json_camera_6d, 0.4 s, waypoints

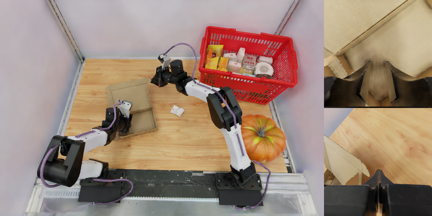R -52 -148 1057, -80 -24 55, 60 -40 69, 0. L -183 82 1031, 28 -24 93, 93 31 -20, 31. Camera 952, -2 -50 -87
{"right": {"position": [-0.052, -0.148, 1.057], "rotation": [-0.050, -0.886, -0.461, 0.601, -0.395, 0.695], "gripper": 0.000}, "left": {"position": [-0.183, 0.082, 1.031], "rotation": [0.237, -0.920, -0.310, 0.930, 0.307, -0.200], "gripper": 0.031}}

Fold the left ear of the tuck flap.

{"right": {"position": [-0.056, -0.144, 1.021], "rotation": [-0.043, -0.878, -0.477, 0.571, -0.414, 0.709], "gripper": 0.000}, "left": {"position": [-0.189, 0.098, 1.035], "rotation": [0.245, -0.936, -0.252, 0.934, 0.298, -0.199], "gripper": 0.030}}
